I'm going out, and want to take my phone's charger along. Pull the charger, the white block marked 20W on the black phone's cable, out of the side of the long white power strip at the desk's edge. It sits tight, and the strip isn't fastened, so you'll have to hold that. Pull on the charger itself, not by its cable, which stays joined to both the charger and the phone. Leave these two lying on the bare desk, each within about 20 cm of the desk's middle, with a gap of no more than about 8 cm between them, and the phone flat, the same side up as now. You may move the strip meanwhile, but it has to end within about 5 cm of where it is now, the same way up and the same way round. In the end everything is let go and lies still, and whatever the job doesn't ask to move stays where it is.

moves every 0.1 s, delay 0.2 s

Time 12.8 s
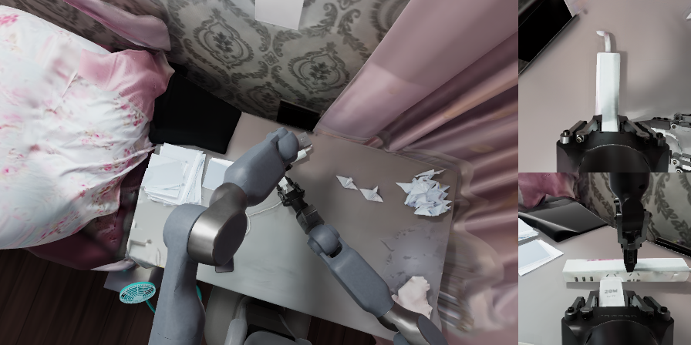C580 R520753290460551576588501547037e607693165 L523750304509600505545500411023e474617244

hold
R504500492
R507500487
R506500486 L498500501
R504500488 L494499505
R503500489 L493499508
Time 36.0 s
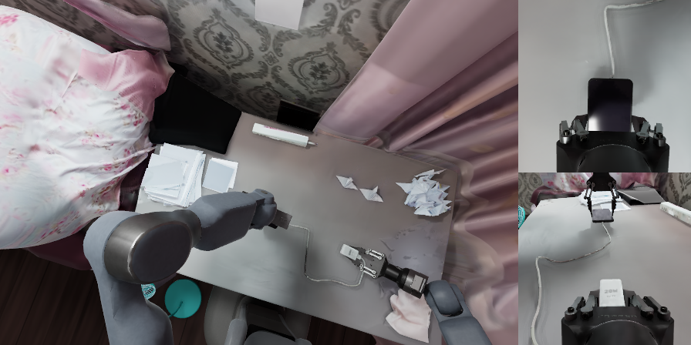C580 R581750219425552539547501588037e640654120 L506750255507600497462499407070e453599241

R499493505
R500496503
R500498502
hold
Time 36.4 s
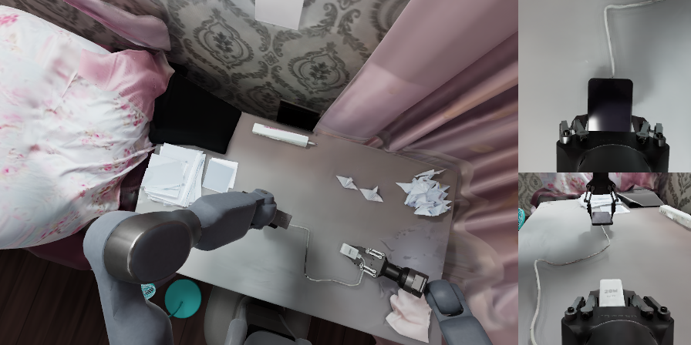C580 R581748221424551540547501588037e640654120 L506750255507600497462499407070e453599241

hold
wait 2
R490500509500498500490 L500505500
R481500517500497500490 L500511500
R475499524500497500490 L500512500
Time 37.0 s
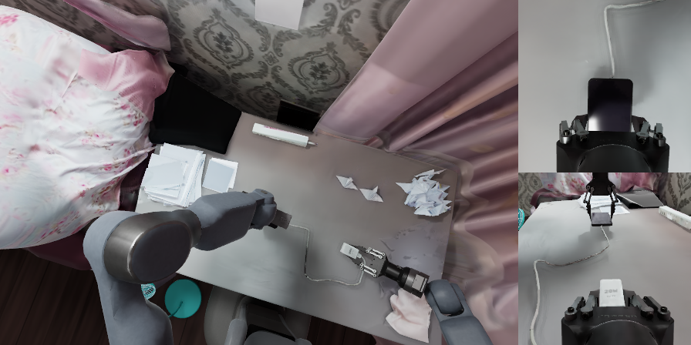C580 R580748222424551539546501589037e639656122 L506751255507600497462499407070e453600242

R475500525500497499490 L500510501
R474500526501497499490 L501508501
R484500517 L500506500
R485501517500498500490 L500504500e497506502
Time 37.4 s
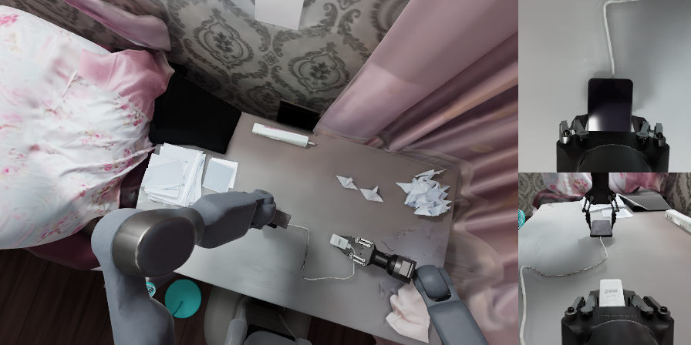C580 R569748232422551536542500591037e638662129 L506755255507600497462499407070e453603243

R481503521499497500490 L500504501e497506502
R472501526500497500490e487524523 L501504500
R484502516e491517513 L501503500
R484501516500498500490
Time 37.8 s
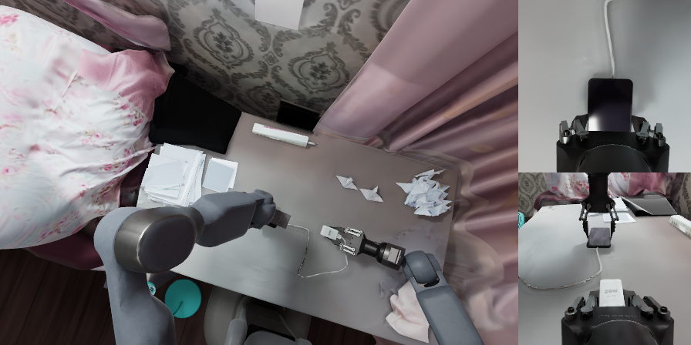C580 R560748240421552533538500592037e635668136 L505756255507600496462499407070e453605243

R480503520 L500502500
R473500527500497500490 L500502500
R484502517 L500502500
R485502517500498500490
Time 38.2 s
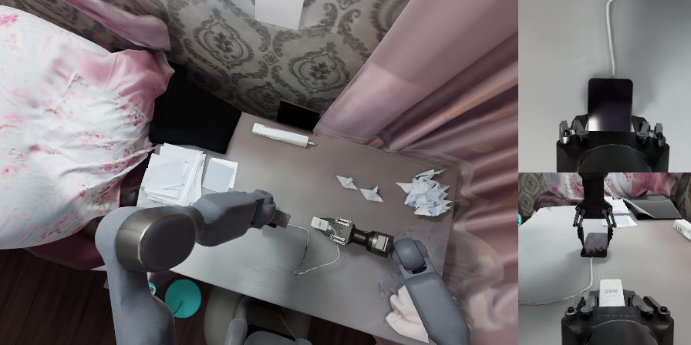C580 R553747246420551531536500593037e631674143 L506757255507600497462499407070e453605243

R481504520500498499490
R473501525500497500490
R485502516e486511518
R486503517500498499490e485511518
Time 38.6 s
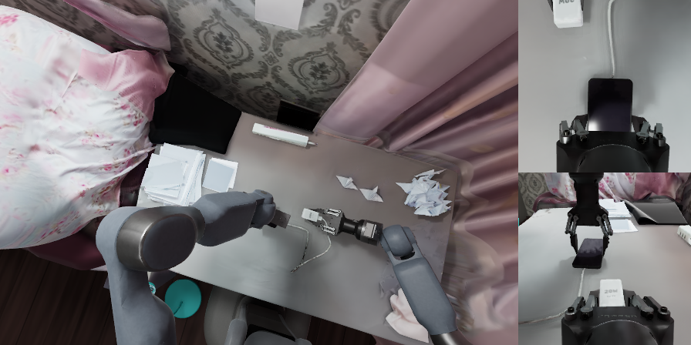C580 R543747255418551527532500595037e626678153 L506757256507600497462499407070e453605244

R484504519
R479501520500498500490
R486502516499498499490
R492504511
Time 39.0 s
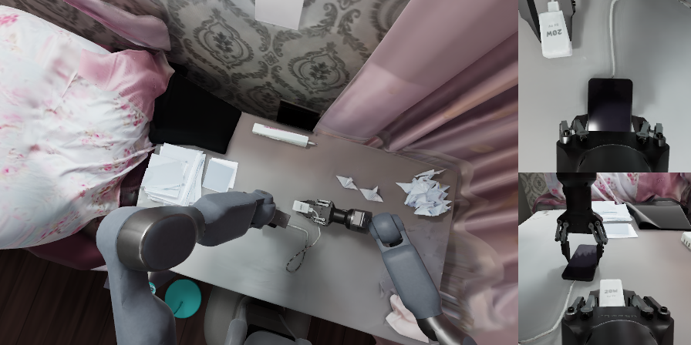C580 R536747262417551525529499596037e620682161 L506757256507600497462499407070e453605244

R496508507
R499513503
R499513502
R498511502500499500490
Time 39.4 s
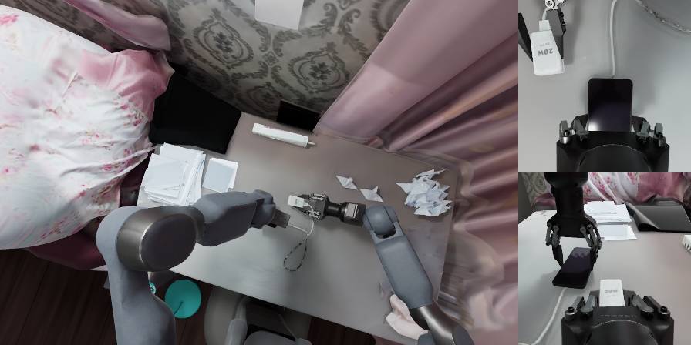C580 R533749266418552524528500596037e617683166 L506757256507600497462499407070e453605244

R499510501
R500510501
R500508501
R499508501
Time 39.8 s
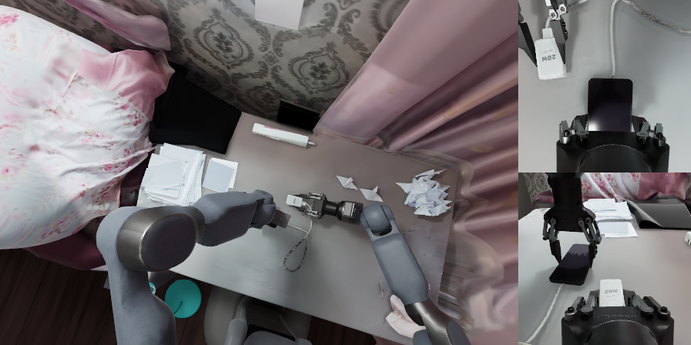C580 R532752267417551523527500596037e615684168 L506757256507600497462499407070e453605244

R499508501
R500506500
R501504499
R501503499
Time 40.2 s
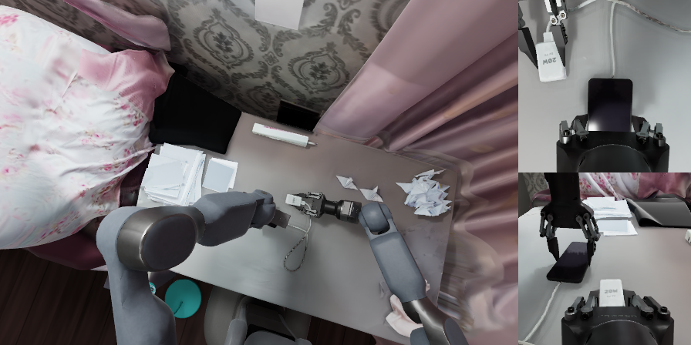C580 R531753267417551523527500596037e614684168 L506757256507600497462499407070e453605244

R501503499
R501503499
R501503499
R501502499
R501502499
R501502499
R501502499
R500502500
hold
R501502499
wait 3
R500502500500500500519 L500500500500500500519
R500502500500500500519 L500500500500500500519
R501501499500500500517 L500500500500500500517
R499495502500500501505 L500500500500500501507
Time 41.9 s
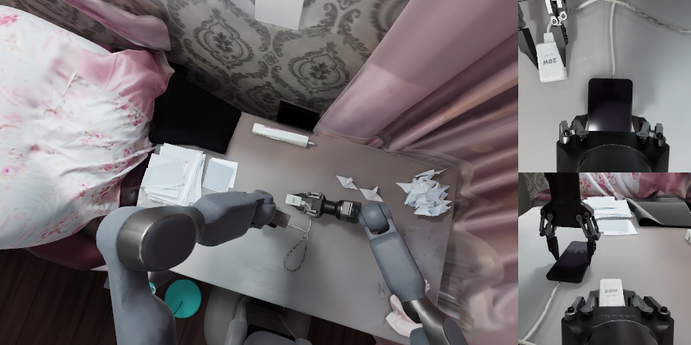C580 R532755266418552523527500596049e614685169 L506757255507600497462499407081e454605244

R498494503
R499496502
R499498501
hold
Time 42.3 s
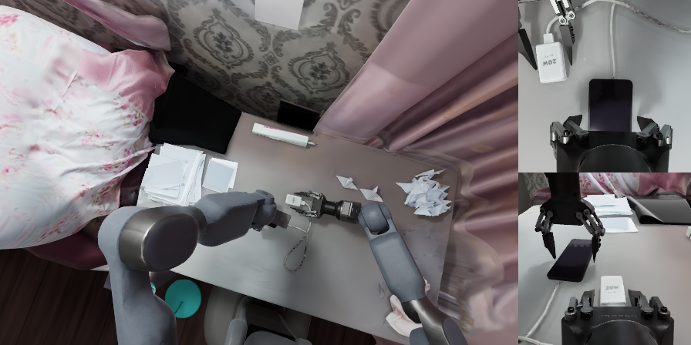C580 R532755267418552523527500596054e614684168 L506757256506600497462500408088e454605243

R509482498 L499489500
R518465495 L499478500
R527451496 L500462502
R525447494 L500454501
R514467496 L500462501e485474487
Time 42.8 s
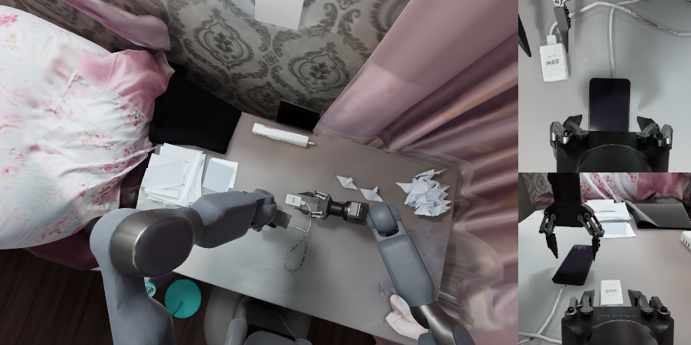C580 R539743265417552523527501596054e619681165 L505750255506600496462499407088e452600241

R503488499e503500495 L500476500e490483491
R497501497e498505498 L499485498
R499501498 L499487500
L499489500
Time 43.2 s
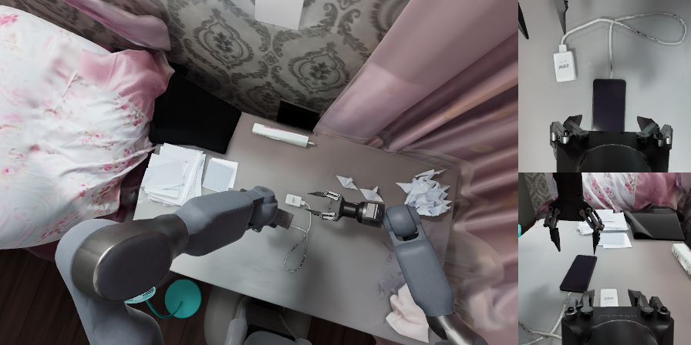C580 R542735265417551523527500596054e623677162 L505738256506600497462499408088e448592238

L499492500
L499493500
L499493500e504490495
L499492500e504490495
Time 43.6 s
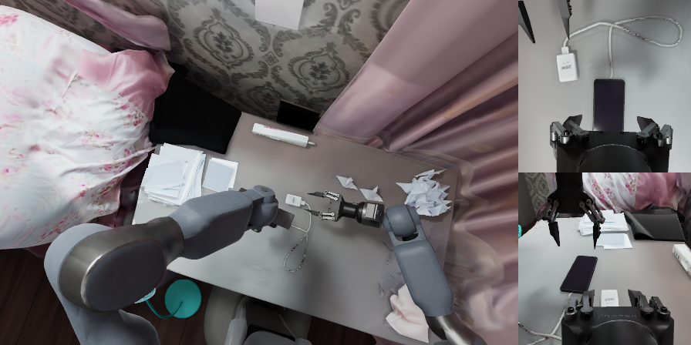C580 R542735264417551523527500596054e623678162 L505735256506600497462499408088e447589236

L500493501
L500496500
L500498500
hold
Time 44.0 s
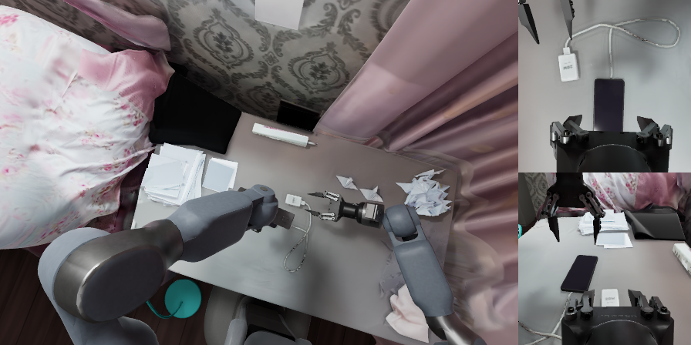C580 R542735264417551523527500596054e623678162 L505733256506600497462499407088e448587235

hold
hold
hold
hold
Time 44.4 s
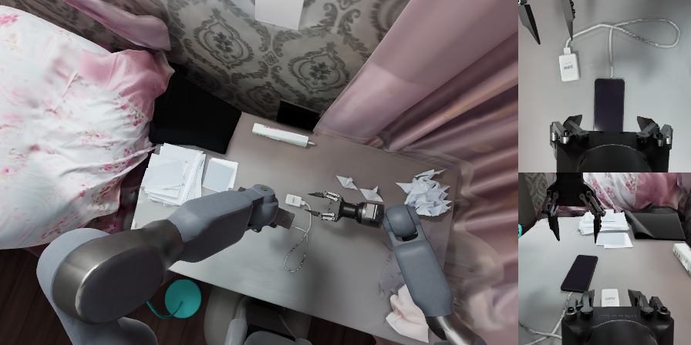C580 R542735264417551523527500596054e623678162 L505732256506600497462499407088e448586235

hold
hold
hold
hold
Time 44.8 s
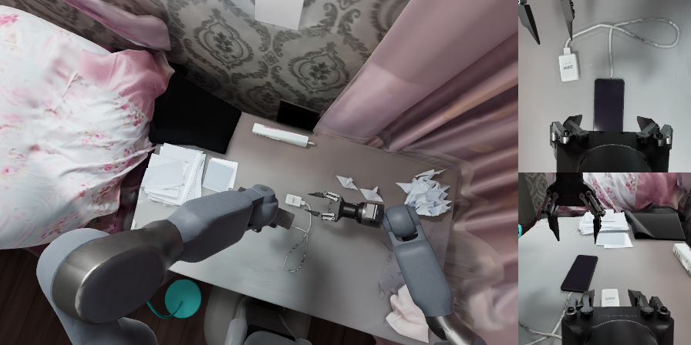C580 R542735264417551523527500596054e623678162 L505732256506600497462499407088e448586235

hold
hold
hold
hold
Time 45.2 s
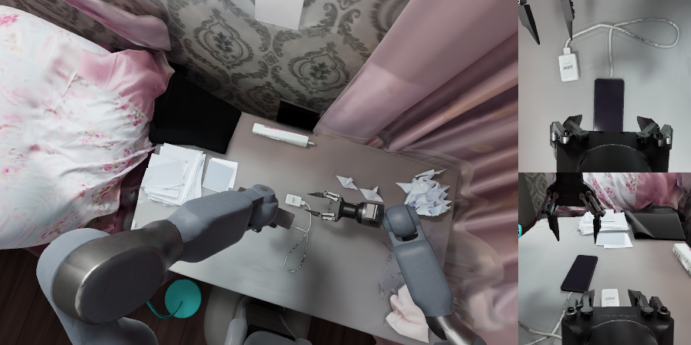C580 R542735264417551523527500596054e623678162 L505732256506600497462499407088e448586235

done
